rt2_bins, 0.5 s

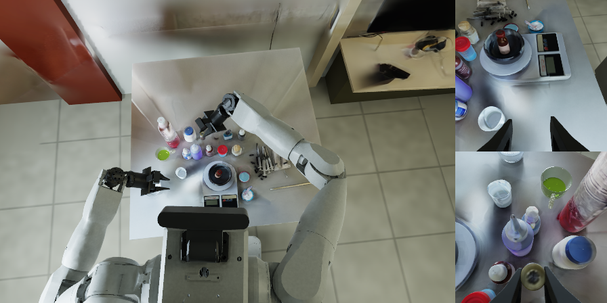R 569 59 153, -36 58 -73, 83 56 4, 20. L 339 192 188, 2 -79 -62, -100 -2 -1, 34. Camera 80 -46 1426, 31 0 -95, 2 -100 0

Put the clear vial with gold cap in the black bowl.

0 64 69 127 127 129 128 255 128 128 128 128 128 128 160
